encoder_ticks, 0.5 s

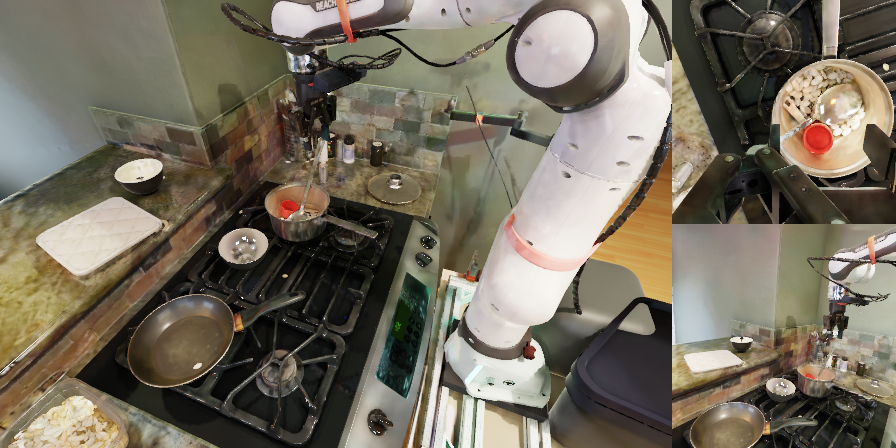R joints -9 -5 -13 -109 -1 100 -5, 475 -200 315, -9 3 -99, 30 95 0, 64. Camera 156 477 699, 28 -70 -66, -93 -37 0
1948,1988,1896,808,2031,3188,1988,64

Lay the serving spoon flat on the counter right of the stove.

1927,2103,1879,935,2059,3213,1964,60
